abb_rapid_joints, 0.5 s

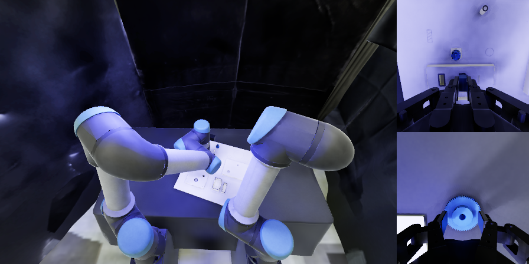R joints -210 -72 121 -140 -90 -11, 491 -382 34, 0 0 -100, -33 -94 0, 47. L joints -225 -74 122 -138 -93 -25, 424 1 45, -4 -4 -100, -33 -94 5, 12. Camera -120 5 932, 65 3 -76, 2 -100 -2
T_ROB_R: MoveAbsJ [-210.5,-71.8,121.0,-139.6,-89.9,-11.2], vmax, fine, tool0;
T_ROB_R: g_MoveTo 46.7;
T_ROB_L: MoveAbsJ [-224.8,-74.3,122.3,-137.9,-93.1,-25.5], vmax, fine, tool0;
T_ROB_L: g_MoveTo 11.6;

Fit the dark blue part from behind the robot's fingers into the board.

T_ROB_R: g_MoveTo 47.2;
T_ROB_L: MoveAbsJ [-226.8,-74.9,123.2,-138.5,-89.9,-27.5], vmax, fine, tool0;
T_ROB_L: g_MoveTo 0.3;
